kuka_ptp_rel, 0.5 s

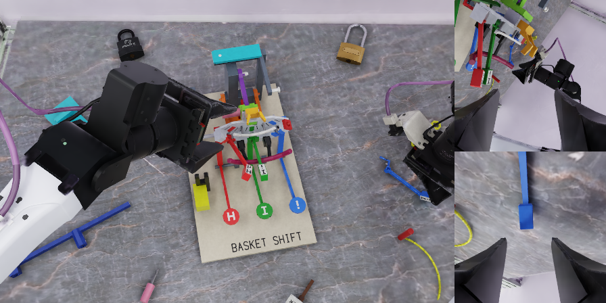R joints -14 116 83 -66 -4 -61, 308 -396 48, -13 11 -98, 72 -67 -17, 48. L joints -34 84 78 -35 4 -94, 324 26 275, 57 -49 -66, 59 -31 74, 60. Camera 5 6 868, 42 1 -91, 0 -100 -1

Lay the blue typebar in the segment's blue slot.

R: PTP_REL {A1 0.59, A2 0.70, A3 -1.66, A4 2.25, A5 0.01, A6 0.11}
R: GRIP(47.3)
L: GRIP(59.7)
